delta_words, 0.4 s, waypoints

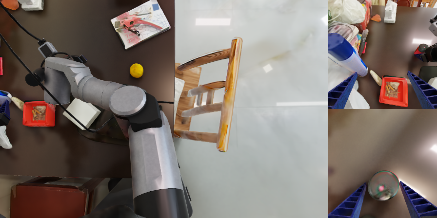R -390 788 249, -35 82 46, 80 0 60, 70. L -559 618 70, -14 59 80, 99 1 16, 103. Camera 816, -3 100 9, 100 3 0

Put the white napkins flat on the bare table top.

R right 11 up 27 near 15 tipaway 0 open 4
